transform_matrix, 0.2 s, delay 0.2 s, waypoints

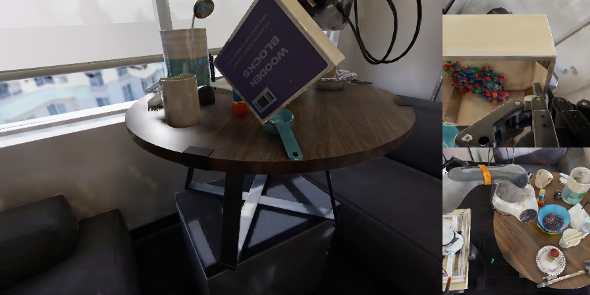R 496 215 185, 4 93 -37, 67 25 70, 6. Camera 209 485 181, 73 -49 -47, -58 -81 -6
matrix: -0.739 0.672 0.041 0.496 0.278 0.249 0.928 0.215 0.614 0.697 -0.371 0.185; gripper: 0.006

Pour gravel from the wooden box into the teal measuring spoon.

matrix: -0.730 0.683 0.035 0.505 0.244 0.212 0.946 0.211 0.639 0.699 -0.321 0.185; gripper: 0.000
